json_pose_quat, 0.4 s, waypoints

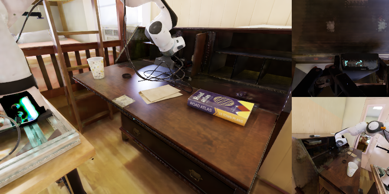R 793 -184 13, 72 -4 -69, 7 100 1, 55. Camera -31 -639 268, 65 60 -46, 68 -74 -1
{"arm": {"position": [0.793, -0.184, 0.013], "rotation": [0.394, 0.032, 0.918, -0.009], "gripper": 0.055}}

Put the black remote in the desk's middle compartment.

{"arm": {"position": [0.802, -0.188, 0.008], "rotation": [0.400, 0.030, 0.916, -0.017], "gripper": 0.069}}
